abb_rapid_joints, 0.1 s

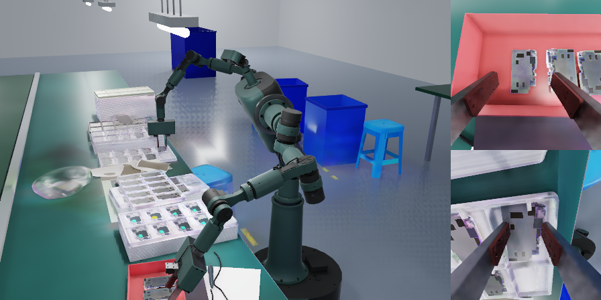R joints 39 54 107 69 139 -37 -92, 644 -565 38, 1 -1 -100, -100 -7 -1, 36. L joints -38 2 26 -75 -105 42 18, 641 814 76, 54 1 -84, 2 -100 0, 60. Base. Head 11 62. Camera 642 1836 871, -14 -93 -34, -99 15 0
T_ROB_R: MoveAbsJ [39.3,54.1,107.3,69.0,138.8,-37.3,-92.0], vmax, fine, tool0;
T_ROB_R: g_MoveTo 36.4;
T_ROB_L: MoveAbsJ [-37.7,2.3,26.3,-74.8,-104.9,41.7,17.8], vmax, fine, tool0;
T_ROB_L: g_MoveTo 60.2;
Set_base [0.0,0.0,0.0];
Set_head [11.0,62.0];

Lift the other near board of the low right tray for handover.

T_ROB_R: MoveAbsJ [39.1,54.1,107.3,68.7,138.8,-37.3,-92.0], vmax, fine, tool0;
T_ROB_R: g_MoveTo 35.2;
T_ROB_L: g_MoveTo 60.0;
